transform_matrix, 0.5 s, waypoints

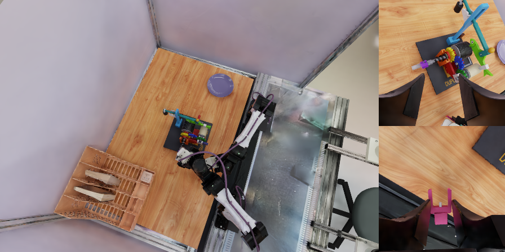R 113 80 56, 38 26 -89, 58 -81 1, 39. L 294 106 236, 76 -48 -44, -37 -87 32, 57. Camera 214 303 1349, 10 -28 -95, -94 -34 0
right matrix: 0.718 0.584 0.379 0.113 0.521 -0.812 0.265 0.080 0.462 0.007 -0.887 0.056; gripper: 0.039
left matrix: 0.541 -0.365 0.757 0.294 0.079 -0.875 -0.478 0.106 0.837 0.319 -0.444 0.236; gripper: 0.057

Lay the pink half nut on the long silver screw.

right matrix: 0.717 0.584 0.380 0.113 0.521 -0.812 0.264 0.080 0.463 0.008 -0.886 0.056; gripper: 0.000
left matrix: 0.140 -0.664 0.734 0.272 -0.460 -0.700 -0.546 0.057 0.877 -0.261 -0.404 0.271
